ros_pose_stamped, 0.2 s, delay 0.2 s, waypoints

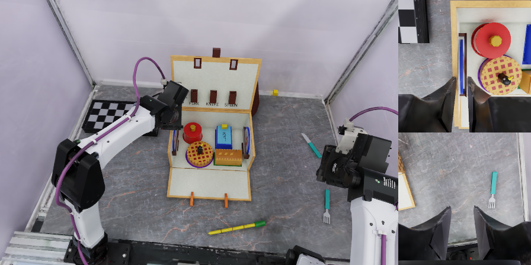R 242 -364 238, 63 -12 -77, -17 -99 1, 35. L 421 113 163, 59 1 -80, 4 -100 2, 16. Camera -83 -12 884, 55 3 -83, 8 -100 2
right_pose: {position: {x: 0.2418, y: -0.3637, z: 0.2384}, orientation: {x: 0.937, y: -0.080, z: 0.339, w: 0.033}}
right_gripper: {position: 0.0346}
left_pose: {position: {x: 0.4213, y: 0.1131, z: 0.1627}, orientation: {x: 0.949, y: 0.020, z: 0.313, w: 0.002}}
left_gripper: {position: 0.0159}

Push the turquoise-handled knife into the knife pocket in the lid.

right_pose: {position: {x: 0.2413, y: -0.3635, z: 0.2378}, orientation: {x: 0.937, y: -0.079, z: 0.339, w: 0.033}}
right_gripper: {position: 0.0353}
left_pose: {position: {x: 0.4254, y: 0.1099, z: 0.1862}, orientation: {x: 0.953, y: 0.015, z: 0.304, w: -0.011}}
left_gripper: {position: 0.0145}
